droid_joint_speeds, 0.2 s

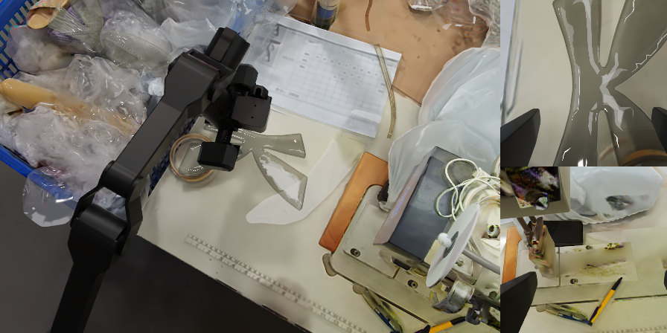R joints 0 69 74 -45 1 0, 347 -236 284, 77 -2 -64, -1 -100 2, 86. L joints 4 141 130 -72 19 73, 510 207 66, 15 -33 -93, -94 -34 -4, 74. Camera 216 -2 1129, 22 15 -96, 55 -84 0

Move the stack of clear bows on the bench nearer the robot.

[0.00, 0.00, 0.00, 0.00, 0.00, 0.00, 0.00, -0.12, 0.33, 0.26, -0.12, -0.14, -0.05, 0.14]
